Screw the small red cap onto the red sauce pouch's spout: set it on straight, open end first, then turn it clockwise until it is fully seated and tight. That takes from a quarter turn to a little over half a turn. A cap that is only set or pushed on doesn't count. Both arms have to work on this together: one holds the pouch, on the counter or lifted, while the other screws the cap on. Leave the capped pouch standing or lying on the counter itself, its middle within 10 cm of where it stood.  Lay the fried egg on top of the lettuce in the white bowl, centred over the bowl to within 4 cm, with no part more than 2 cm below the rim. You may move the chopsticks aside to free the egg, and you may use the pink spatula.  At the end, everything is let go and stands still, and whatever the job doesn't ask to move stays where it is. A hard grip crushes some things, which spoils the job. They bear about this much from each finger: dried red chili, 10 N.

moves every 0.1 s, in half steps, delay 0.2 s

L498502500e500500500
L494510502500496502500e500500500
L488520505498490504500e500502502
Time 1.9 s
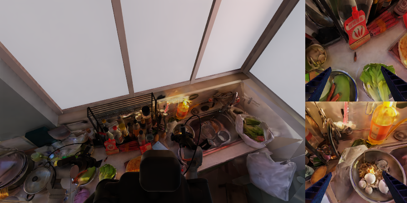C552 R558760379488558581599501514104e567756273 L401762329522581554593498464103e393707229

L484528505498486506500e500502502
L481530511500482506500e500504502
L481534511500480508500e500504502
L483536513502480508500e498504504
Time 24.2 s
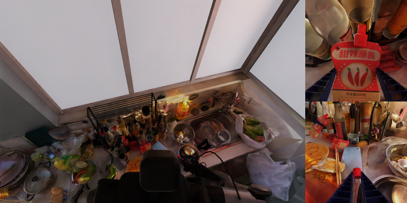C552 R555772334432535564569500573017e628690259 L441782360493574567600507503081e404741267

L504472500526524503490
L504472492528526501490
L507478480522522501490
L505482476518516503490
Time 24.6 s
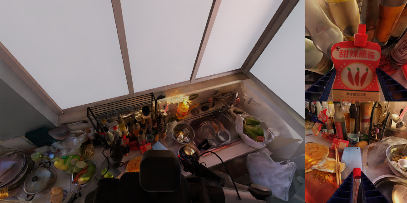C552 R555772334432535564569500573017e628690259 L443777361506559581599509486080e399734256

L511482479518514501490
L507488484512510501490
L507490484510508501490
L511484483512510501490
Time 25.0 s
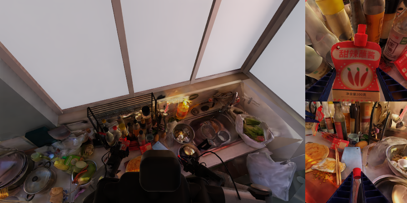C552 R555772334432535564569500573017e628690259 L445774357515548586596512476080e397728244

L513486479512512501490
L513484481514512501490
L517480479520516501490
L519476477524522503490
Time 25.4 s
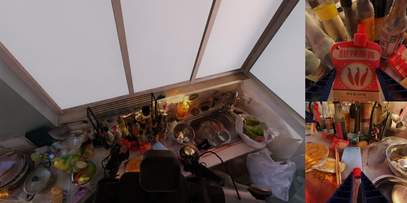C552 R555772334432535564569500573017e628690259 L447771353522541589594515470080e399726236

L515476479526524503490
L513476483526524501490
L511478487526522501490
L509478488526520503490
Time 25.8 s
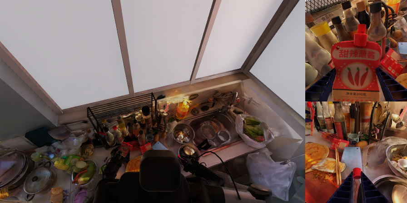C552 R555772334432535564569500573017e628690259 L452766349536525590588522458080e403724228

L507482490518514503490
L502488494512510501490
L502492498506506500490
L500496502
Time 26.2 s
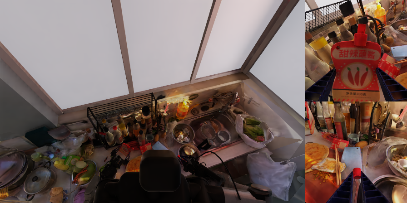C552 R555772334432535564569500573017e628690259 L454763346547512587582530451080e408726224

L502494502
L502494502
L502494502
L502496502
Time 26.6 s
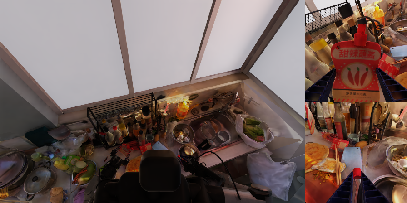C552 R555772334432535564569500573017e628690259 L454762346548512587581531451080e408726224

hold
hold
hold
R500500502e500502500
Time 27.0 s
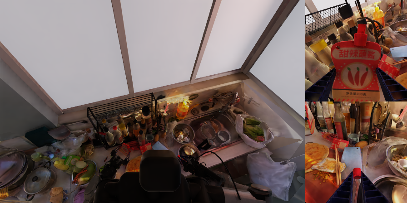C552 R555772334432535564569500573017e628690259 L454762346549511587581531450080e408726225

R500502508e500504502
R501506516498504500490e500510504
R503510522496506502490e500516504
R501512528496508502490e500522506
R500514536496508502490e499526510
